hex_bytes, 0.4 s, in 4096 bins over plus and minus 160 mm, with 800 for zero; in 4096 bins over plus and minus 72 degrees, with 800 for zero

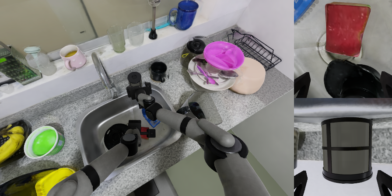R -63 596 399, -21 42 88, -97 0 -23, 88. L -76 706 143, -2 98 22, -1 22 -98, 88. Camera 833, -1 89 46, 100 1 0

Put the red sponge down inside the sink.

7F37D57748008008000087617E275180080080101B
